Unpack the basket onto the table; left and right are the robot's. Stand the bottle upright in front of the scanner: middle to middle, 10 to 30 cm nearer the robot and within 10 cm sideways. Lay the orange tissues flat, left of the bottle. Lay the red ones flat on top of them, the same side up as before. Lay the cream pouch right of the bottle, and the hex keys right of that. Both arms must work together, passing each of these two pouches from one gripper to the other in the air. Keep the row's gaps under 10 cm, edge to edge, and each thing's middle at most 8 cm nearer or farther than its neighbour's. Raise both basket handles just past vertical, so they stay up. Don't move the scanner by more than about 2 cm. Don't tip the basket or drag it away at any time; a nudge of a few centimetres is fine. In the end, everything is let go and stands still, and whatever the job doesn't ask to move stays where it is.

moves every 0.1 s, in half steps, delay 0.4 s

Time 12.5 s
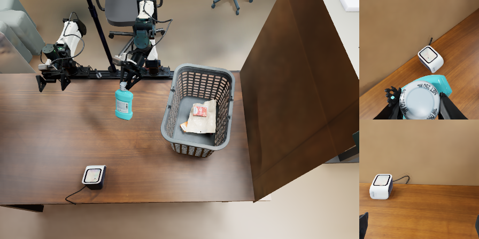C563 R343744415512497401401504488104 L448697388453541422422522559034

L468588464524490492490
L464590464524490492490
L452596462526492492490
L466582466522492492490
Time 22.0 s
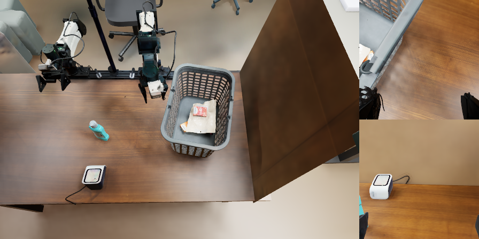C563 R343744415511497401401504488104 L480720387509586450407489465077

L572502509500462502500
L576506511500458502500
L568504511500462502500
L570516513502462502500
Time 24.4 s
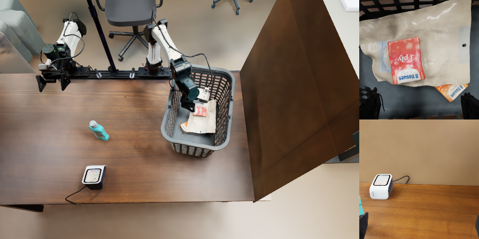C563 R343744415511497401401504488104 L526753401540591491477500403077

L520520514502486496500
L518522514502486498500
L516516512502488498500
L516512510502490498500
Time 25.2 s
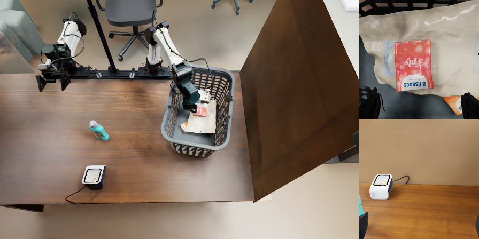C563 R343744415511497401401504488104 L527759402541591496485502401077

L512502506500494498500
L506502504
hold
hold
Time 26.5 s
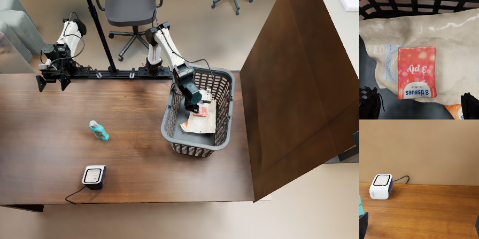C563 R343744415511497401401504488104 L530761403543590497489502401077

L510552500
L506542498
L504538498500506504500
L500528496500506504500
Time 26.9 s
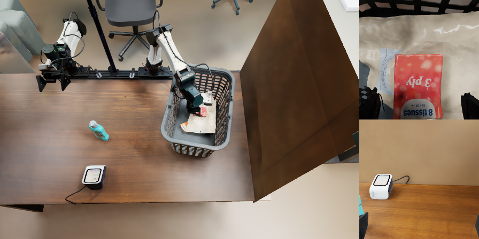C563 R343744415511497401401504488104 L533770404544590497492500400077

L498522496502506504500
L496514496502506504500
L494508496500506504500
L494506496500506504495
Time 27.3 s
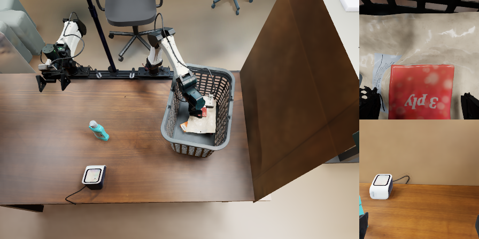C563 R343744415511497401401504488104 L536776404544590497494500400077

L494506496500506504495
L494506496500506504491
L494506494500506504491
L494504494500506504491
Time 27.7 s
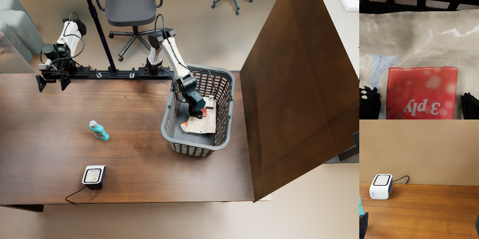C563 R343744415511497401401504488104 L536778404544590498493501400076

L494504494498504504491
L494504494498502504491
L494504496498502502491
L496504496498500502491
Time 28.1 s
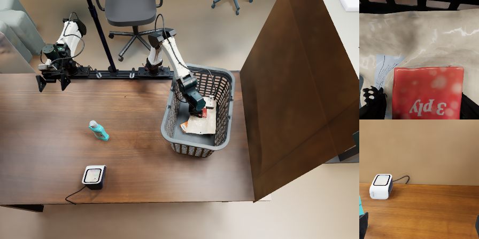C563 R343744415511497401401504488104 L536778405544590498492501400064

L496502498498500502491
L496502498500500502491
L496502498500500502495
L496502498500500502495
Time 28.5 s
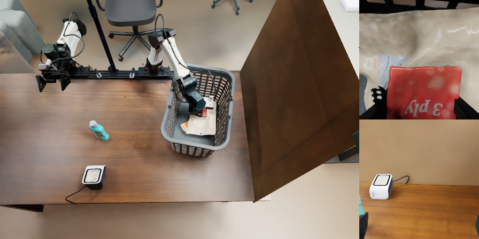C563 R343744415511497401401504488104 L536778404544590498491502400053

L498492498500500502495
L498482498500500502506
L498458498
L500432494498502500500
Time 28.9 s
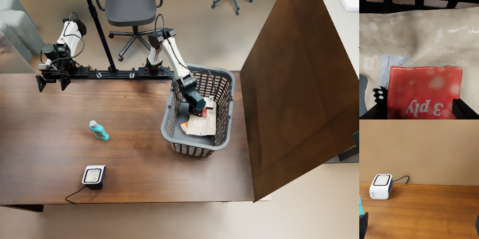C563 R343744415511497401401504488104 L536778404544590497491501400051

L504392488494508496500
L510358480488512490500
L514376482486510486500
L518402484486506482500
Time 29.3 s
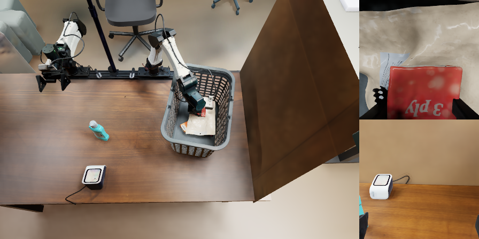C563 R343744415511497401401504488104 L534778405539592499490503401051

L514434492492502486500
L512448498494502488500
L514448496494500486500
L516448496494500486500
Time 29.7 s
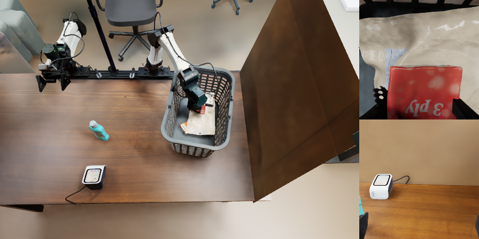C563 R343744415511497401401504488104 L533767404536593496486501401051

L514452496494500486500
L512464500496500488500
L508482504500500492500
L506496504
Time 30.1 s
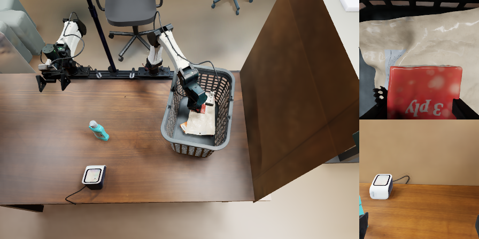C563 R343744415511497401401504488104 L532766404536593495485501401051

hold
hold
hold
hold
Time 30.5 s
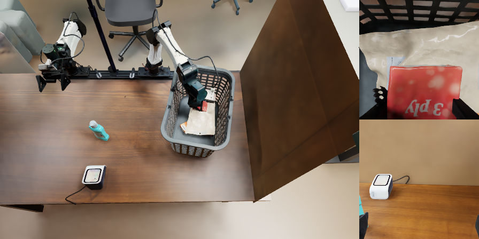C563 R343744415511497401401504488104 L534760403541591492485498401051

hold
L492458498498508502500
L484412496496518502500
L478374490490528502500
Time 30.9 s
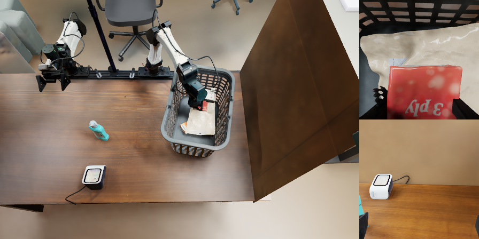C563 R343744415511497401401504488104 L535760403542590493485499401051

L472360484484534500500
L462362486480540500500
L454372488480544502500
L442384492482548500500
L434392493480550498500
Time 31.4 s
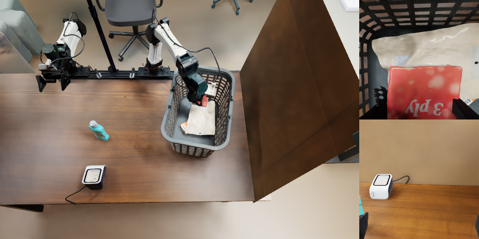C563 R343744415511497401401504488104 L533746404541591490478500403051

L416410497480554498500
L402424499480556496500
L396450499484554496500
L394472501488550498500
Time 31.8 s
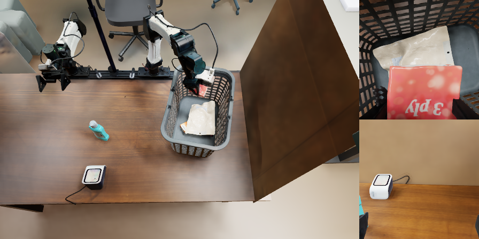C563 R343744415511497401401504488104 L529726404540588477462493408051

L406500501496542500500
L410520497500538502500
L408530495502536502500
L404534497502536502500
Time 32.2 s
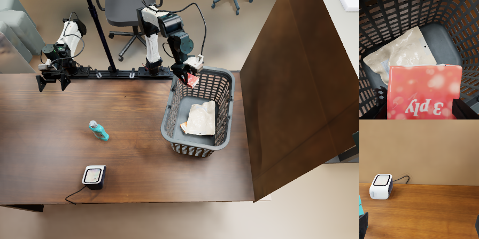C563 R343744415511497401401504488104 L515708406538581455438486423051

L406538499502536500500
L408544499504534500500
L410552499506532500500
L440544498508520500500
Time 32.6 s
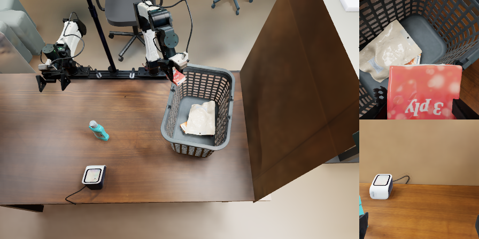C563 R343744415511497401401504488104 L502707407532579448425487435051

L446552500508518500500
L442560498508520498500
L428570501510524500500
L450554500510516500500
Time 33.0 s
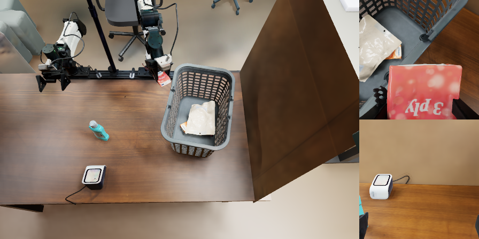C563 R343744415511497401401504488104 L485711408521578441413488453051

L454560500510514500500
L450570496510516500500
L440586500512520500500
L456568500512514500500
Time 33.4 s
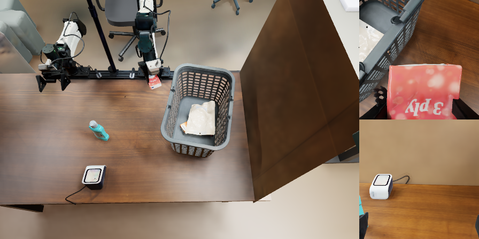C563 R343744415511497401401504488104 L475717408515578440407491464051

L460570502512512500500
L456576498510514500500
L448594500514518500500
L462576504512512500500
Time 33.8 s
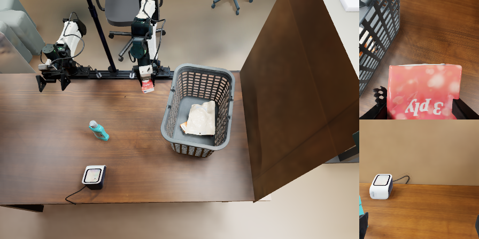C563 R343744415511497401401504488104 L468724407511579440404493473051

L464576504512512498500
L460584500512514498500
L454598502516518498500
L466582504516514498500
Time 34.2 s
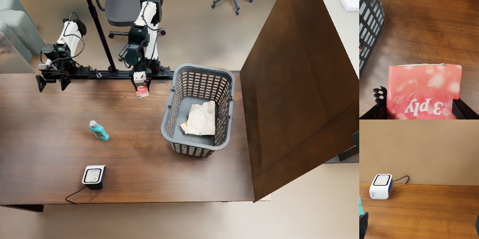C563 R343744415511497401401504488104 L461734407506581442402495483051

L466586504516514498500
L460592502514516498500
L454608506518520496500
L466592510520516496500
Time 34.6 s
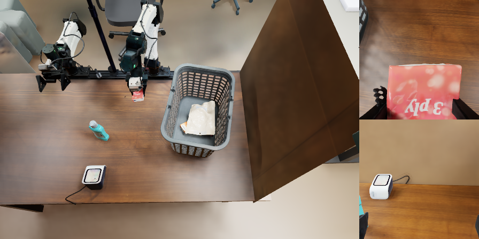C563 R343744415511497401401504488104 L455742406502582443400497491051

L466592512518516496500
L460594508516518498500
L456610510520522496500
L468594516520516496500
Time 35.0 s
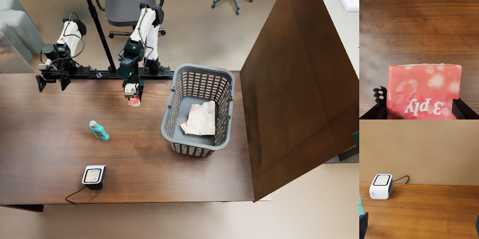C563 R343744415511497401401504488104 L449752405499583445400498498051

L468592518518518496500
L462594514516518498500
L458610516520520498500
L462616522522520496500
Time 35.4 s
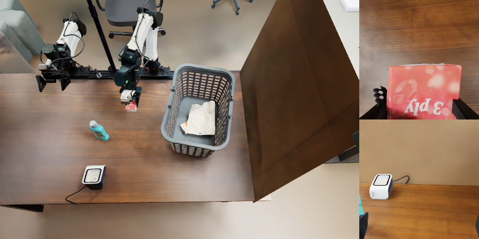C563 R343744415511497401401504488104 L444761403497585447400500505051

L470606526520518498500
L474594528518516500500
L482576528516512500500
L486568530516510500500
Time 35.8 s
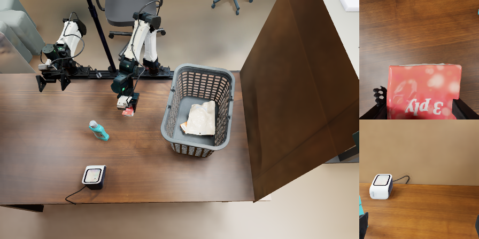C563 R343744415511497401401504488104 L439773401496586450401503513051

L490564530514508500500
L492564530514506502500
L494560532514506502500
L494554532514506502500
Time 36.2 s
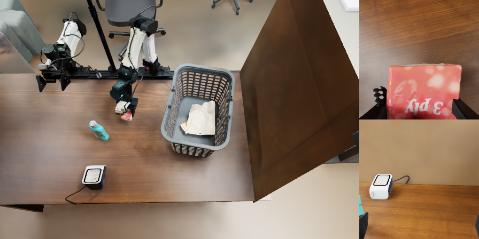C563 R343744415511497401401504488104 L435783401494588452402504519051

L494552532514506502500
L494552532514506502500
L496554532514504500500
L496550532514504502500
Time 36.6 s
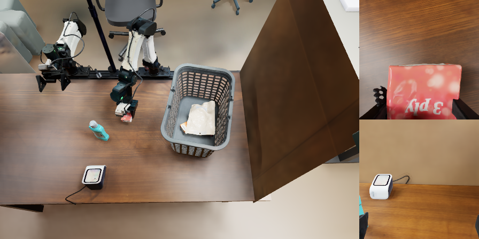C563 R343744415511497401401504488104 L435787400494588453402504519051

L496546532514504502500
L498542532514504502500
L498538532514504502500
L498538532514504502500
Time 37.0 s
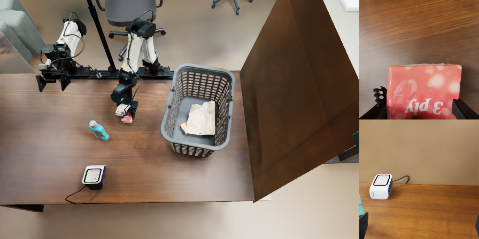C563 R343744415511497401401504488104 L435789400494588453402504520051

L498536532512504502500
L498536532512504502500
L498530526512504502500
L494516514506502502500
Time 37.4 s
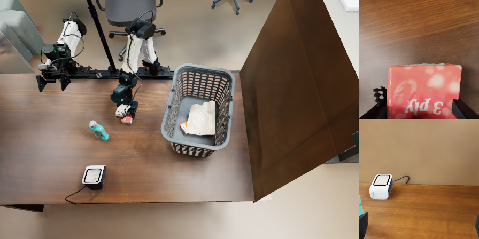C563 R343744415511497401401504488104 L434790400494588453402504520051

L496506506
L498502504
hold
hold
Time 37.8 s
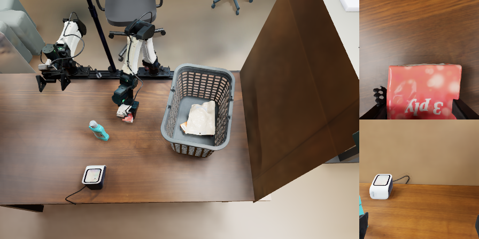C563 R343744415511497401401504488104 L435794404493590458402502521051

hold
L500500500500500500528
L500500500500500500528
L500500500500500500516
hold
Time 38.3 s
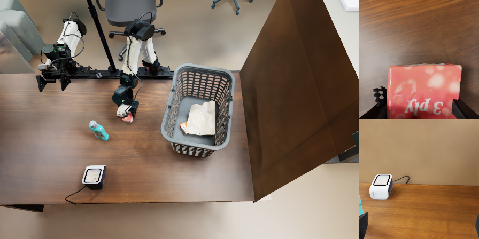C563 R343744415511497401401504488104 L434795404492591458402502522051

hold
hold
L502490502
L502482506
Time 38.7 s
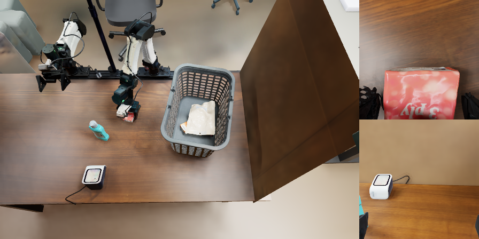C563 R343744415511497401401504488104 L434795405492591458403502522078

L504456514
L504430516
L500394510492500504500
L498374502490498504500
L500352488486498504500
L506344480484496504500
L524344476486496500500
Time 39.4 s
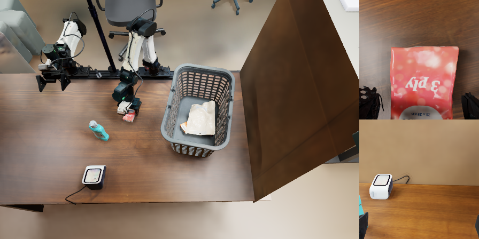C563 R343744415511497401401504488104 L436791410494593463403503523078

L540348476486496496500
L558352472484496494507
L572354473484496490507
L582354475484498486506
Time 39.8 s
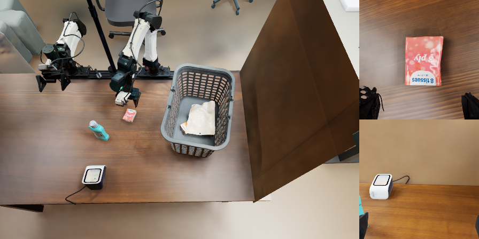C563 R343744415511497401401504488104 L437772413494593464403503524078

L586356479482498484500
L594360481480500484505
L598366487480500482500
L606374491478500480506
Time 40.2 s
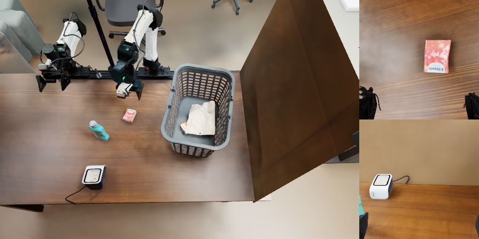C563 R343744415511497401401504488104 L444754412497593464402505521084

L610382495478502478500
L606404499480502480506
L598422503482504482500
L588436507486504484500
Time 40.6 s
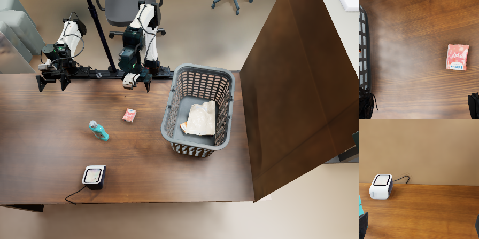C563 R343744415511497401401504488104 L457734410503591459402511519090

L556450508490506488500
L556456506490506490505
L568462503490506492505
L584460503488502492500
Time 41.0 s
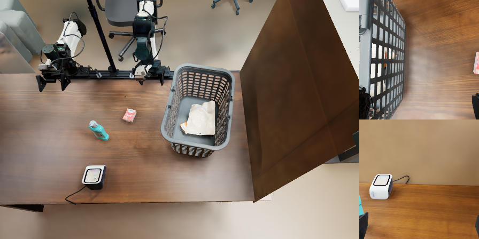C563 R343744415511497401401504488104 L475719409513586451403522514097

L556466500488506492500
L556472494488508494500
L566476493490506494500
L584478493490504494500
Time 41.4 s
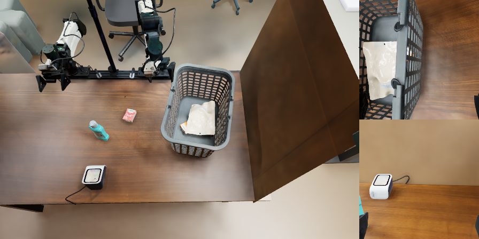C563 R343744415511497401401504488104 L487715410517584448404526512101

L558480494490506494500
L556486492490506494500
L562492489492506494500
L580504489496502494500
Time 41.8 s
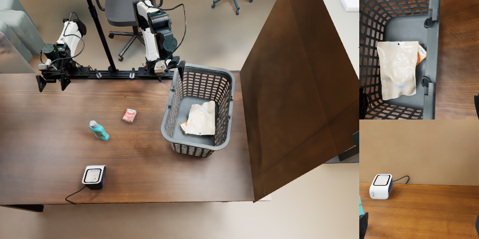C563 R343744415511497401401504488104 L498714409519582446405528510101

L556502492496504496500
L552510492498504496500
L556518492498502494500
L568536491502500496500
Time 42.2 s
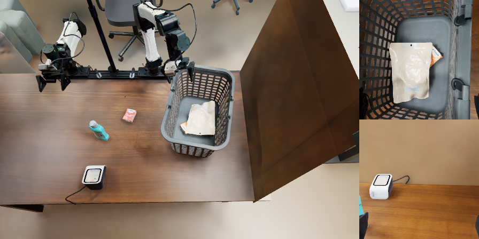C563 R343744415511497401401504488104 L509715408520580444405530509101

L562560495508500500500
L554572498510502502500
L550576498512502502500
L534548502508502502500
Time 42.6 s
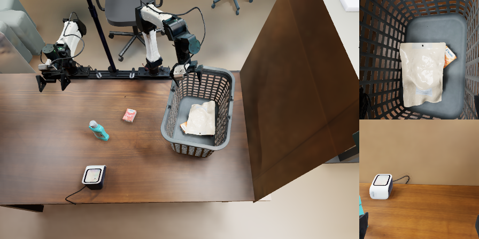C563 R343744415511497401401504488104 L518718406523579443406533509101

L526552504508502502500
L526560506508502500500
L530580508510500502500
L524562510510500502500
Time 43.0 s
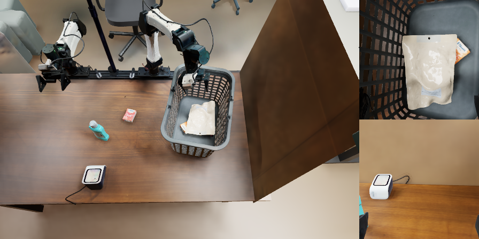C563 R343744415511497401401504488104 L526729404522582448406532511101

L522562512510500502500
L522566510510500500500
L522578512512498500500
L518568516512498502500
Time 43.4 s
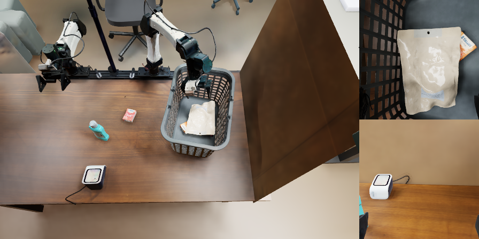C563 R343744415511497401401504488104 L529740403520585451406530513101

L518554518512498500500
L518544514510498498500
L520544514508496498500
L516542516508496500500
